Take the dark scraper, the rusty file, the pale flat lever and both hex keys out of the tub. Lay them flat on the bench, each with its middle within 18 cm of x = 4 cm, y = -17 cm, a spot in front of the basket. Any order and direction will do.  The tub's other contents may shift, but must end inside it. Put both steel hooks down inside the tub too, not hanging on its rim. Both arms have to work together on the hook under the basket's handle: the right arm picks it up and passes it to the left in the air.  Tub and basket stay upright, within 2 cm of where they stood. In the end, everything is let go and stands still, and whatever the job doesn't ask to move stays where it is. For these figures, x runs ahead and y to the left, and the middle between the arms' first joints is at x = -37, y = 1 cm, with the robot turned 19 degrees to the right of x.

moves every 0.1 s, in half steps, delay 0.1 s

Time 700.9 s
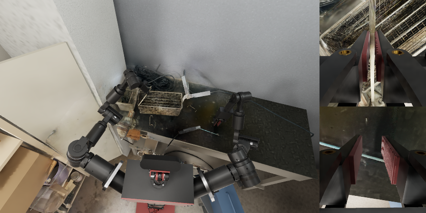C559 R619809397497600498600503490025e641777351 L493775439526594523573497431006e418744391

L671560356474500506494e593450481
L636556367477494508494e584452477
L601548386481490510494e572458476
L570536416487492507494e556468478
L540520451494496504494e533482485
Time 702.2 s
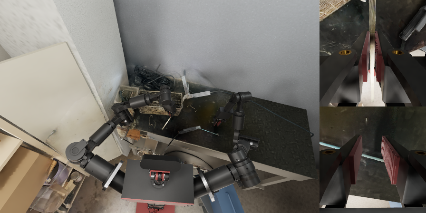C559 R619809397497600498600503490025e641777351 L529791406519598506579489440006e443734383

L580658502521494510494e579550432
L562628495521498508494e565542437
L527560490508500505494e532520467
L506514496
hold
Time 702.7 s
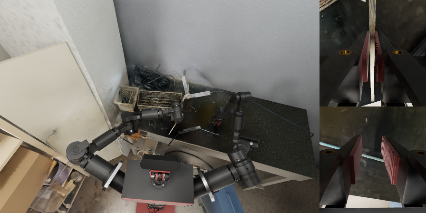C559 R619809397497600498600503490025e641777351 L541815406513598518582500442006e453741374

hold
hold
L500510502
L500522502
L500528502
L502528504e496496504
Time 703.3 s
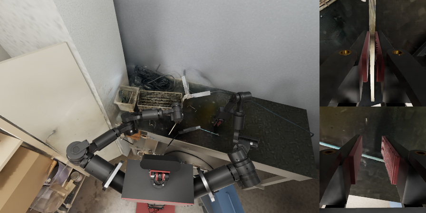C559 R619809397497600498600503490025e641777351 L541818406513598517582500442006e453742373

L502526504e496492506
L502520506
L502520504
L500520504
L500518502e496494504
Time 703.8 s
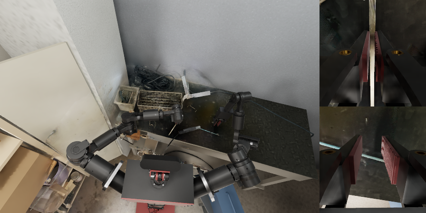C559 R619809397497600498600503490025e641777351 L542824407513598517582500443006e453741373

L500516502e496490506
L498512504
L500506502502502500514
L500502500502502500510
L500500500500500500508
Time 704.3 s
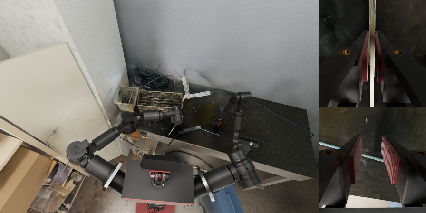C559 R619809397497600498600503490025e641777351 L542827407513598518581500442014e453741373

hold
hold
hold
L500490500
L500476500
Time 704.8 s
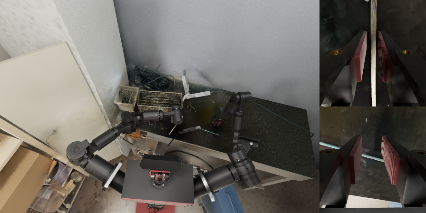C559 R619809397497600498600503490025e641777351 L542826408513598518581500442015e453740374

L500470500
L502470502e497468512
L502482502e497470510
L498492502
hold
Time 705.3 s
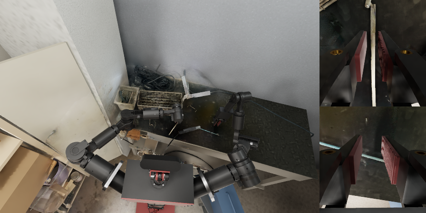C559 R619809397497600498600503490025e641777351 L542821408513598518581500442015e453736375

hold
hold
hold
L490494499498500500500e492502507
L461476495492498503500e472504522
L425450496488496503500e445508540
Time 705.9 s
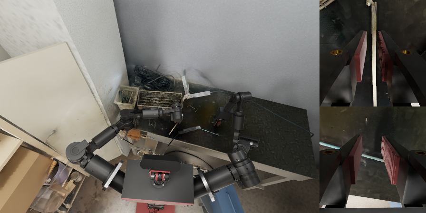C559 R619809397497600498600503490025e641777351 L539819407512598516581500442015e448736378

L392420508488494503500e418514553
L364394529492492499500e398518556
L343376548498488496500e388522551
L330372561504484494500e389520541
L333386565508482493500e396516530
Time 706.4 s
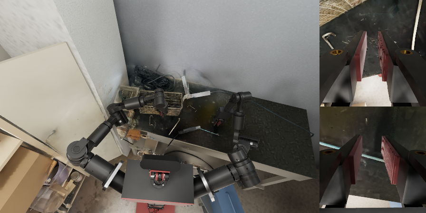C559 R619809397497600498600503490025e641777351 L503791414511599512586497449015e427740389

L356410553510484495500e417512521
L408444533508488497500e449508510
L463480513504494498500e478504504
L492496503
hold
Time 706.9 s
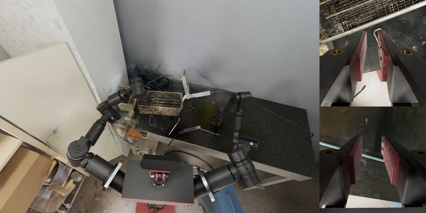C559 R619809397497600498600503490025e641777351 L482778422512598518590497457015e413742393

hold
hold
L485500513e494506498
L445502544504498502500e478524498
L394508577506492502500e459544493
L350518588504488504500e447556488
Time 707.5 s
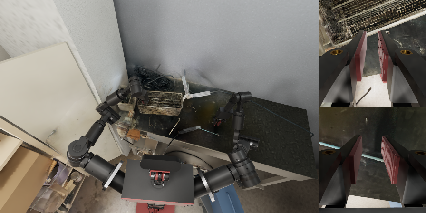C559 R619809397497600498600503490025e641777351 L471779431511597521591499458015e409746392

L329526576503484508500e443556484
L341528551501484508500e451548484
L394522526498488504500e467532487
L459512509498494502500e488512495
L490502503
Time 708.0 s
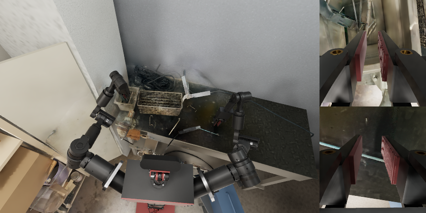C559 R619809397497600498600503490025e641777351 L439784443504597523594504467015e399757389

hold
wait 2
L503536510498504502500e503518490
L504618532497512510500e510556469
L495684539498516520500e514584449
L486662523495514518500e510570453
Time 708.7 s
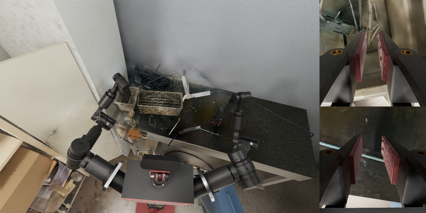C559 R619809397497600498600503490025e641777351 L439804450499597523591511459015e400763385

L492578505497506508500e504532478
L498518498
hold
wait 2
L498506502
L498510504
